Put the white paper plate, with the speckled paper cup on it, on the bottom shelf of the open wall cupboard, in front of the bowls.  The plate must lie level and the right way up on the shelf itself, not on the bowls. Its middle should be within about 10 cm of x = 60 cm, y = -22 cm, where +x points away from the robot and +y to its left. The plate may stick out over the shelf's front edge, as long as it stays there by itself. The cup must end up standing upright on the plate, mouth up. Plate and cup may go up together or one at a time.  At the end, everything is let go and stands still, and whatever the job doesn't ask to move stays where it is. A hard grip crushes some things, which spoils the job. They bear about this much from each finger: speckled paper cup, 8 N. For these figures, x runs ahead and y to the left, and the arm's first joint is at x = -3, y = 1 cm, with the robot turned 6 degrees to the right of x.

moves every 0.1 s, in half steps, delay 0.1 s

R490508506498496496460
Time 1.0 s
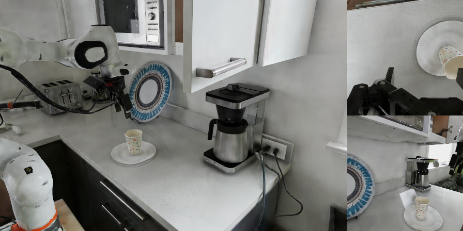C522 R449592475513599509441500581087e360532379

R480516514494492492460
R464532525488482482460
R452546533484476476460
R447556539482472470460
R443560541482472466470
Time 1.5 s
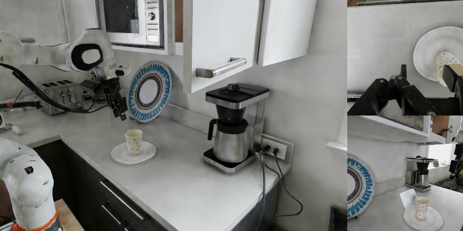C522 R443596479518598505435509575049e359532380

R456546531488478470480
R458546529488478470490
R458546531488476468500
R468540524490480472500
R462546531488478472500
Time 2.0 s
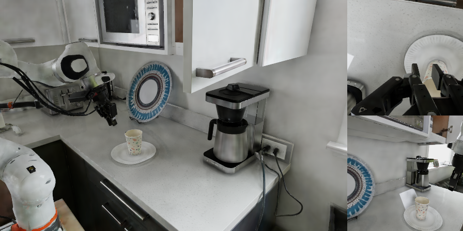C522 R433606486534594498426528561024e357532380

R460550535486476470500
R466544532488478474500
R463550537488476474500
R461554541486474472500
R469548536488478476500
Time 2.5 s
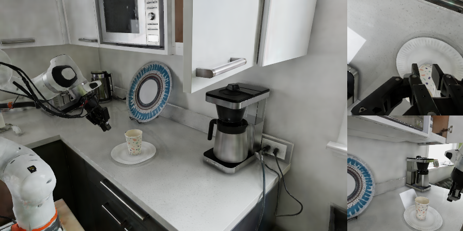C522 R425614492549587496424545546024e355532383

R465554540488476474500
R467560544486476474500
R475552538488480478500
R475558542488478476500
R475562548486474474500
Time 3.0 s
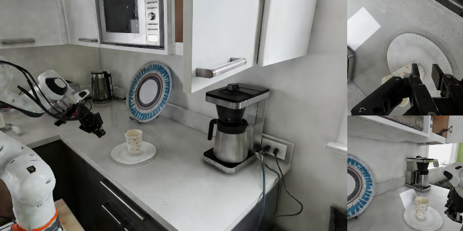C522 R417624498562578496426561529024e356531390

R479552544490478478500
R477558548488478480500
R481556548488478482500
R483554550490480482500
R487542540494486490500
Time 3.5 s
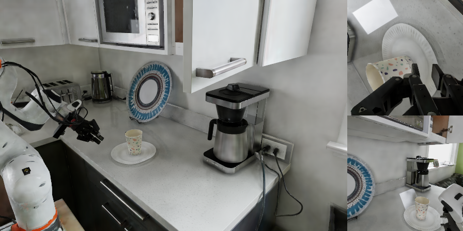C522 R412634503575567499434574512024e358529401

R492538534494488492500
R498530530494490492500
R502528526494490490500
R502526522496494492500
R502520518496496492500
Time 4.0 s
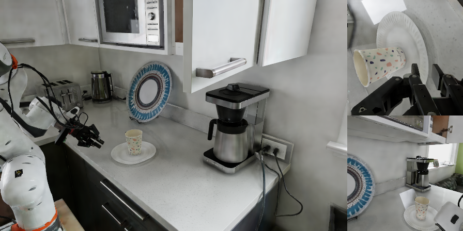C522 R411641508578562503438578503024e362528410

R502516516496496494500
R502514516498496494500
R502512516498496494500
R502508514498496492500
R502502510500498494500
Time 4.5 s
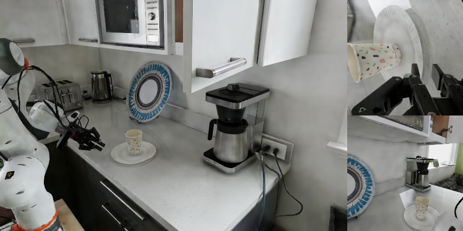C522 R411646510580559504441581497024e366528417

R502496508
R504492506
R504492506
R504492506
R504492506
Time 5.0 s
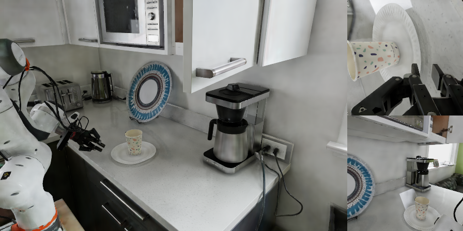C522 R411647510581558505442581496024e366528419

R504492504
R502496502
hold
hold
hold
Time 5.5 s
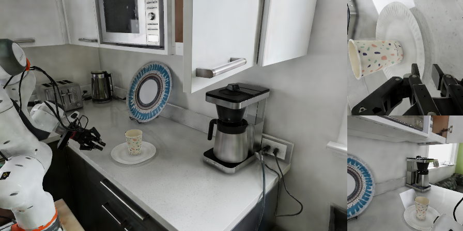C522 R412646511582557505443582497024e366528419

hold
hold
hold
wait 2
R506508504
R512516510500500496500
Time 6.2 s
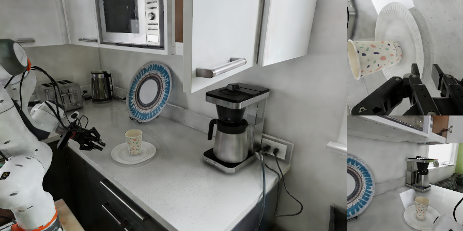C522 R412646511582557505443582497024e367528420

R518524514
R524530518502500494500
R524532518502498494500
R522532516502498492500
R520532512502500494500
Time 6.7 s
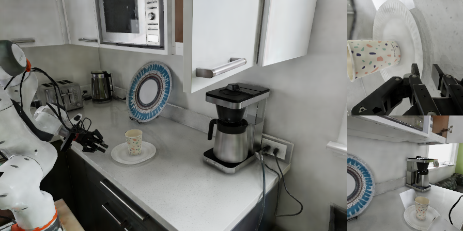C522 R415650513582556504444583497024e363530423

R520530508
R522528508
R522526508
R524526506
R524526506
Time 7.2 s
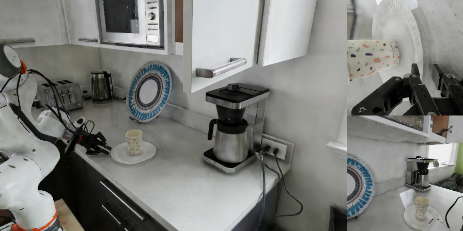C522 R418653513584555504446584497024e357533426

R526522504
R526518504
R522516502
R520516502
R522516502
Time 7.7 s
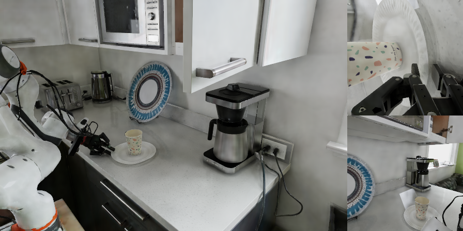C522 R422655514584554504446584498024e356535428

R522516502
R522516502
R520516502
R518516500498496502476
R514516500498496502476
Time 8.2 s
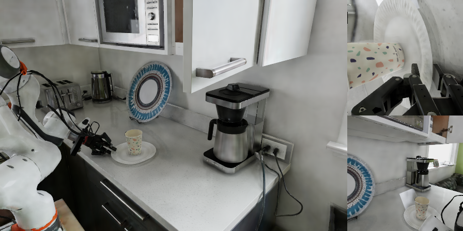C522 R424655514584554504446584499022e355535429

R512516500498496500479
R510512500498496500489
R508512500498496500495
R506512500498496502495
R502512500500498502495
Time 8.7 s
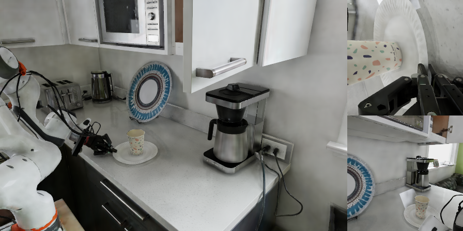C522 R425655514585553504447585498005e354536429

R498510498
R494510496
R492508496
R492508496500500506495
R492508496500502506495
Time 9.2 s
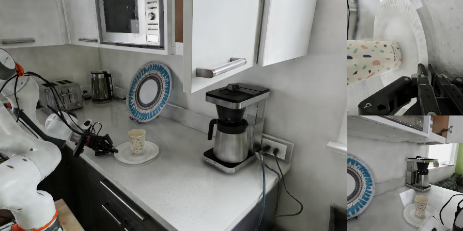C522 R427656515585552505448585496005e351538430

R492508496500502506495
R490508496502502506495
R490506496502502506495
R490506496502502506495
R490506496
R490508496
R490508494
R496494498502502492495
R500482500502502480495
R504466496504502468495
R506450492503502456495
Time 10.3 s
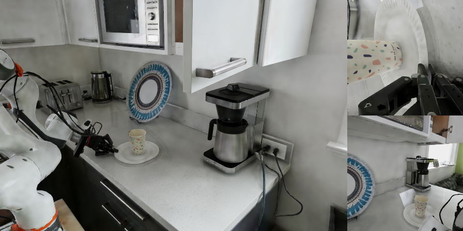C522 R427656515585552505448586496005e351538430

R510424484505502456495
R512404476505502460500
R521384462506502472500
R531372448504502480500
R541366431502502488500
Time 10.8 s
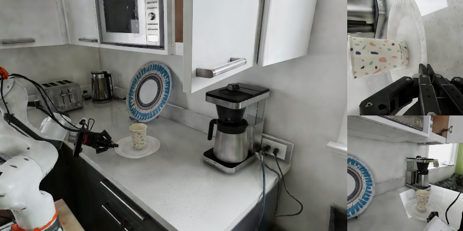C522 R430643512594534506466594498002e342541423

R543370417498504494498
R545378407496504498498
R545380405494502496498
R549376403494502492498
R551366403496500488498
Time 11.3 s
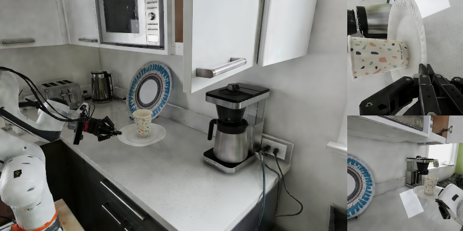C522 R439621499593535505465593500002e346535400

R551360401498500488498
R549358397498500490498
R549360395498502490498
R549362395498502492498
R549366399498502492498
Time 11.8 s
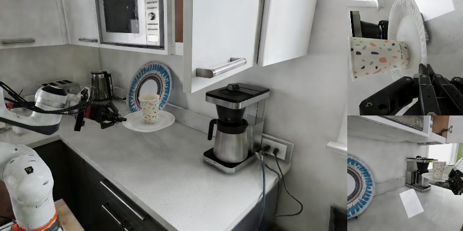C522 R448600486594534505466594499002e343540378

R549368403498502494498
R549366407498502494498e495558418
R551366413496502494498e501546432
R551360419496502494498
R553356423494504494498
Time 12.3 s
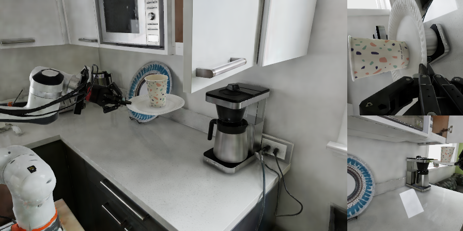C522 R457577471594533506467594501002e340551362

R553352429494506494498
R555350431492508494498
R559350433492510494498
R563350431490512496498
R567350433490512498498
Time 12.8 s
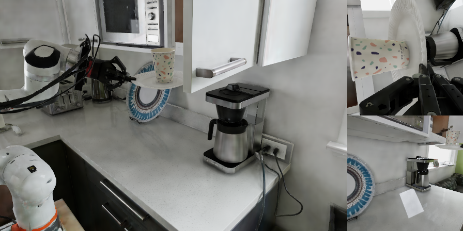C522 R466548460594531509468595502002e342554356

R569352439488514498498
R571362451488514500498
R573372461488514502498
R572390477490514504498
R570406489490514504498
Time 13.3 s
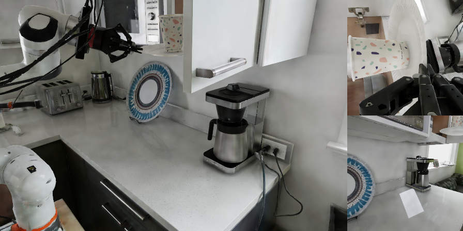C522 R475522451595529509471596502002e346550358

R554442495490512504498
R540470497490512506498
R526490494490512506498
R518498488492512506498
R514500484492512504498
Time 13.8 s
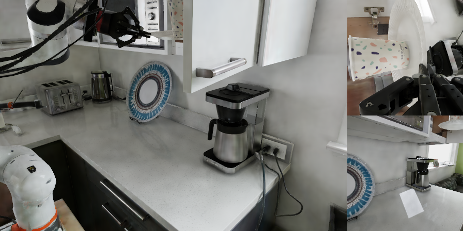C522 R481512452595529508471596501002e351543362

R512500482492512504498
R510500486492510504498
R508500490494508502498
R504500496496506502498
hold
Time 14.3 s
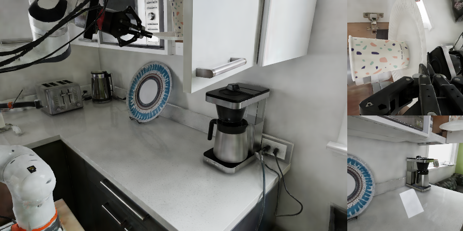C522 R483512450595531504469595499002e352542363

hold
hold
R498500496
R498500496
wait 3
R510502510
R524502520
R545504539
R563504557
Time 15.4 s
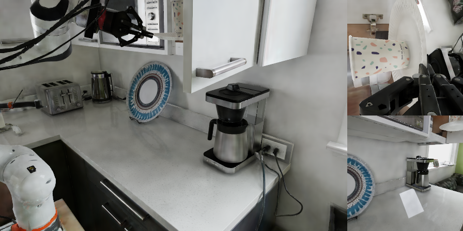C522 R483513451595532502468595499002e353541365

R579504573502498500498
R589502581
R585500575502498500498
R585498575
R585498575504498500498
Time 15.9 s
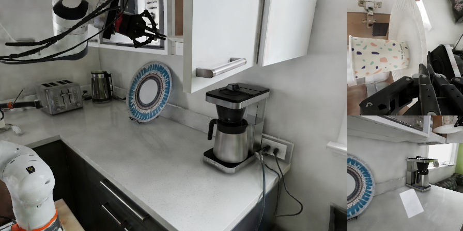C522 R495515460594533500467594496002e360533374

R577498569
R573500565504498500498
R567500559
R559498553
R547496543
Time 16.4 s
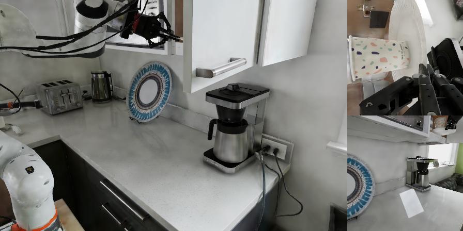C522 R506517470594535499465594495002e369528384

R539498537
R532498532
R528500530
R526500528504496498498
R524500526
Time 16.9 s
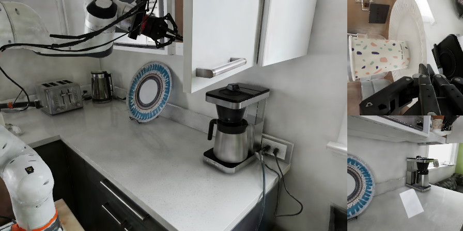C522 R511518474594535499465594495002e374526389

R520504524
R518510520
R516512518
R514512516506498498498
R512510516
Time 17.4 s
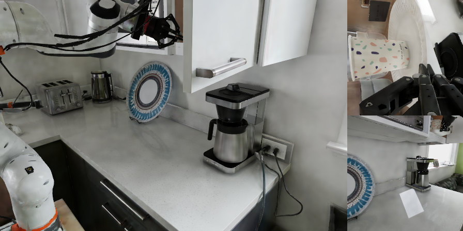C522 R513518476594534499466594495002e375525390

R510510514
R510508514
R508508514
R508508514
R508508512
